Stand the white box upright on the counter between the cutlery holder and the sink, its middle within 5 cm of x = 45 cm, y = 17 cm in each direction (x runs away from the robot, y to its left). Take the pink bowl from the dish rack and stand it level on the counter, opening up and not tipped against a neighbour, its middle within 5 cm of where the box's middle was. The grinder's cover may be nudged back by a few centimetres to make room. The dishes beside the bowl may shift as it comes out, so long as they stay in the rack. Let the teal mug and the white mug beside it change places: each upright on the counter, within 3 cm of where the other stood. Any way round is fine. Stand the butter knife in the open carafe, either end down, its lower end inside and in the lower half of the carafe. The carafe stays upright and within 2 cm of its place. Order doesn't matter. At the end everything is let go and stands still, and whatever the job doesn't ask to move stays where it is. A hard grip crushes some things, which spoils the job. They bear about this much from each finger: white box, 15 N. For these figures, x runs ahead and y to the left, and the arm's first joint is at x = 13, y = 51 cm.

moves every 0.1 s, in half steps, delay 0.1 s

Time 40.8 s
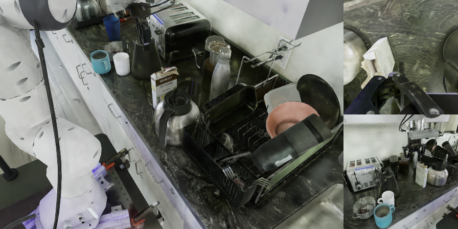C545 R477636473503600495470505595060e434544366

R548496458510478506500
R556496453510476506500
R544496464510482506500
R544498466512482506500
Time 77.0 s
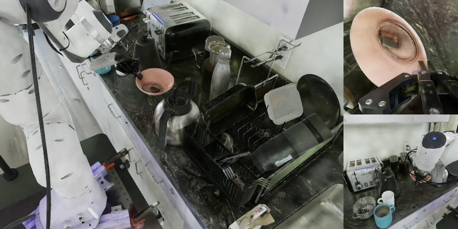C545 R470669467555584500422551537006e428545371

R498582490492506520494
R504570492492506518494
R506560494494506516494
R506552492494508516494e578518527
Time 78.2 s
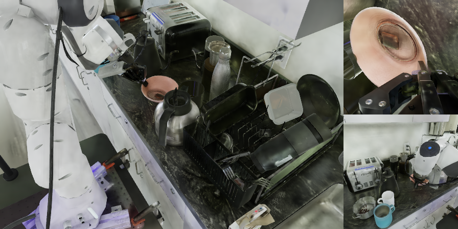C545 R475677468553585500421549537006e440547375

R498540488492504516494
R498540488492504516524
R498540488492504516524
R496538488492504516524
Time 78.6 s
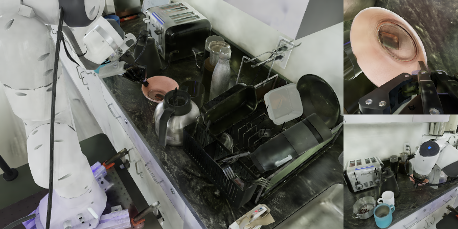C545 R476677467553585500421549538011e441547376

R490536492492502514514
R486530494494502512500
R484520494494502508500
R486510496
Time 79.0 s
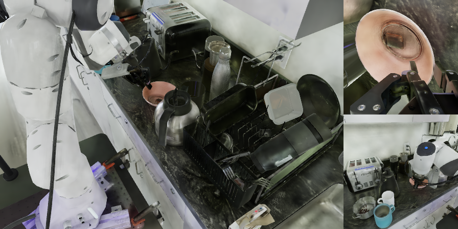C545 R476681467548588497419545538030e446548377

R492502496
R496496496
R500494496
R500494496
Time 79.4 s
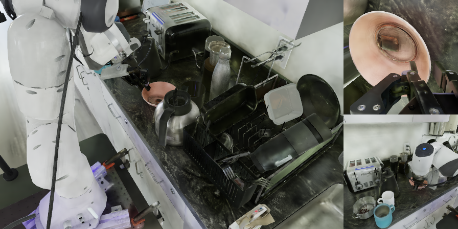C545 R475683467546589496418544537030e449549378

R500494496
R500494496
R502494496
R502494496
R502494498
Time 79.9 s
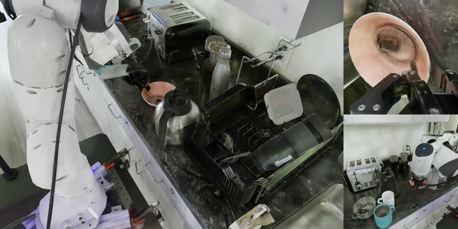C545 R475683466546589495418544537030e449549378

R502494498
R502494498
R502494498
R502496498
R502498496
R502500496
R502502494
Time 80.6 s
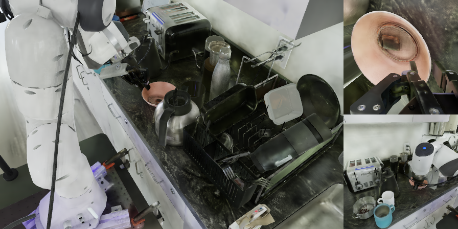C545 R475682467547588495419545537030e448549378

R500504496
R500504496
hold
hold
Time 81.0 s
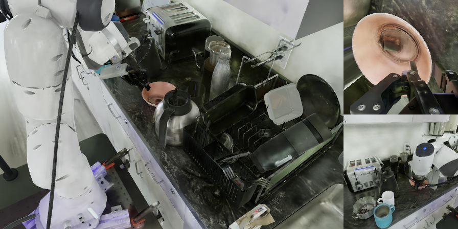C545 R475682466547588495419545537030e447549377

hold
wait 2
R494476504
R488452504
R476410512504500500500
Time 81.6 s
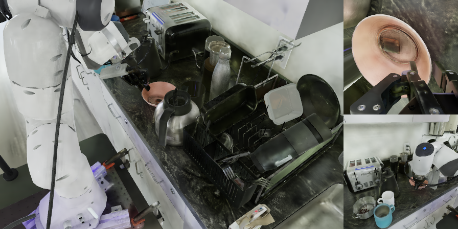C545 R474681466546589494419544538030e445548377

R468374520508502498500
R458366542516512496510
R451372560524522496510
R447412572528528500510
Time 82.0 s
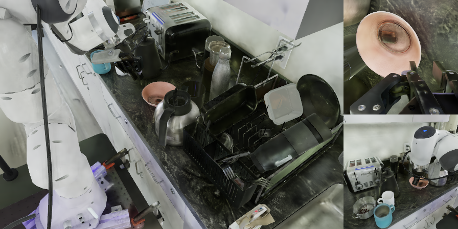C545 R467666470542591497419539543035e430545371

R445450577528532508500
R457482562520530510500
R457502566520532516500
R453510578524534520500
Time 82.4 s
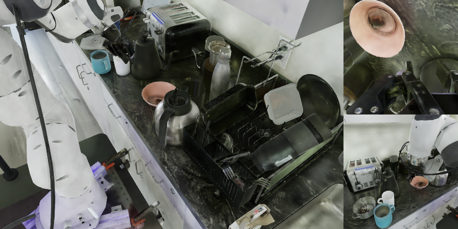C545 R460656479544590505426533558040e422545369

R461514574520528520500
R457516582522530524500
R455516588524530524500
R459516578520528520500
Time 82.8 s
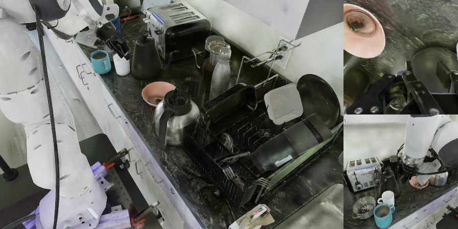C545 R453656487541591511433521571040e429545372

R461518576518526520500
R467520570516524518500
R473520566516524516500e573528555
R477520560514522514500e564528553
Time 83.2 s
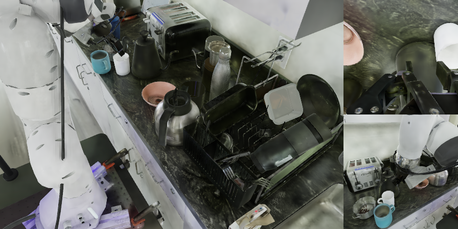C545 R447656496536592517441509580040e438547377

R488518548510516512500
R496526538506510508500
R502534530504508508500
R504538528502506506500
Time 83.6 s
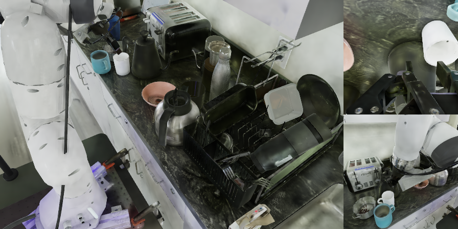C545 R444657500535592519445503584040e440548380

R502542526502506508500
R500542528502506508500
R500542528504506508500
R500540530504506508500
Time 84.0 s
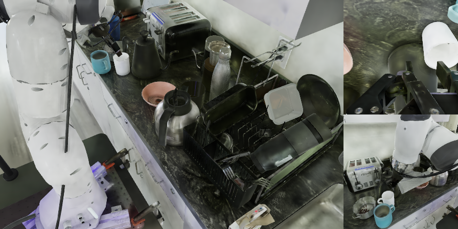C545 R444659500535592519446503584040e442549382

R502534528504504508500
R502528526502504506500
R504524524502504506500
R504520524502504506500
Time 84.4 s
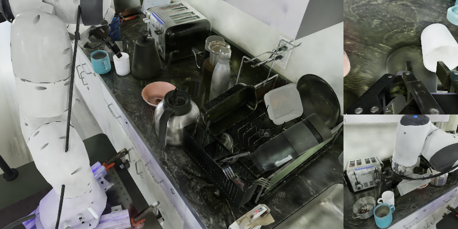C545 R444661501534592519447502585040e443550383

R504520522502504506500
R504520522502504506500
R502522520500502506500
R498526512498502506500
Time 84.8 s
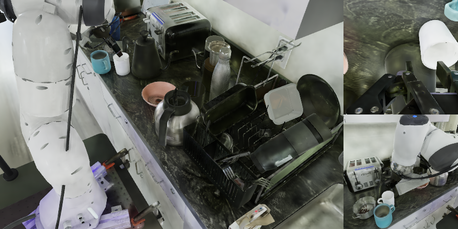C545 R444661503534592521448501585040e445551384

R498524504496502506500
R498518498
R498508496
R500500494
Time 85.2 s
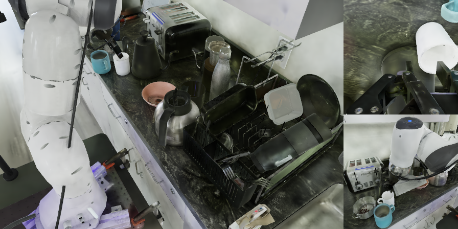C545 R444664504531593519448499586040e448553387

R500494494
R498492494
R498492494
R500492496
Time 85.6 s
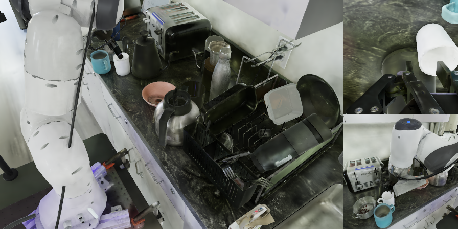C545 R444665504531593519449500586040e449553387

R502492496
R504494496
R504494496
R504494496
R510514500
R514536506
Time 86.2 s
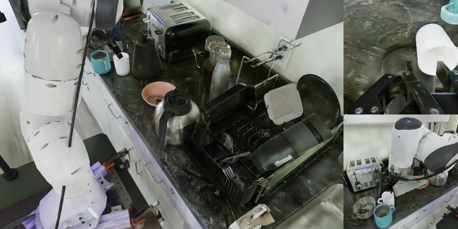C545 R444664504532593519448500586040e449553387

R518558510
R516576512
R504570512498498506500
R498572516500498510500
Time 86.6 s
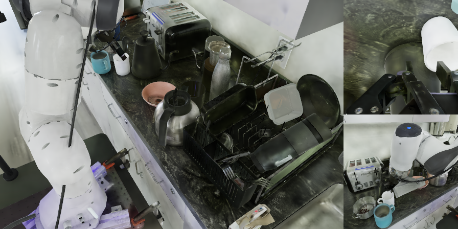C545 R448668504536591519449502586040e450554389

R498568520500498510500
R496558522502498510500
R492546520500498510491
R488536520500498510491
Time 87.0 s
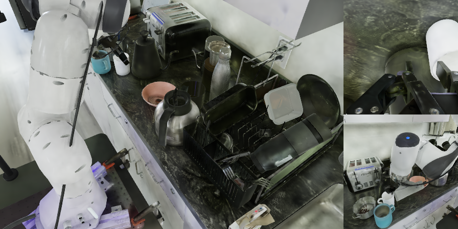C545 R450673504536591519449503586040e452556391

R486528520502498510483
R486526518502498510491
R488526516502498508482
R490526512500498508490
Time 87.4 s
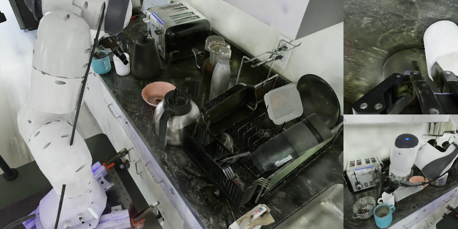C545 R449674506535592519449502586023e453557392

R492520510500498506478
R494512506500500504487
R498490504500500502487
R500474498500500500492
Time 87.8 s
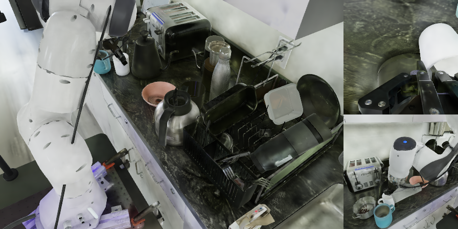C545 R448677507532593520448500586008e455559394

R498464494498500500492
R498452494498500500492
R498454492
R502460488
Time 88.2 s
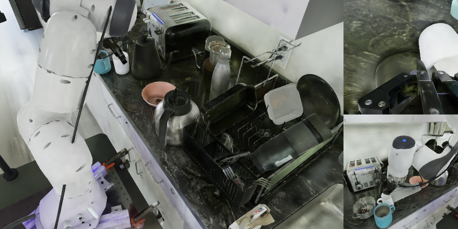C545 R447676509531593520449498586008e455559394

R508466482
R510470480
R508470478
R508470478
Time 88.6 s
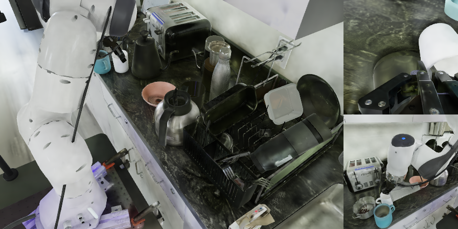C545 R447675509530593521449498586008e455559394

R508470482
R508476484
R506484486
R502496488
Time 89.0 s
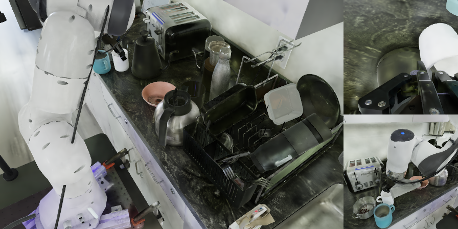C545 R448671508531593519448500586008e454558392

R500502490
R500506496
R500506500
R500504504
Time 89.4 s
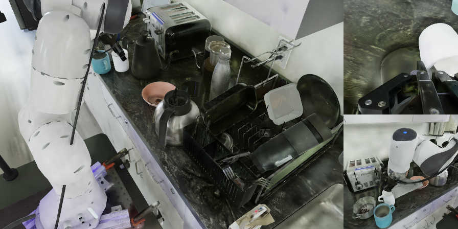C545 R448671506533593518448501586008e453556391

R500502506
R498502508
R496500508
R496502508
R496502508
R498502506
R498502506
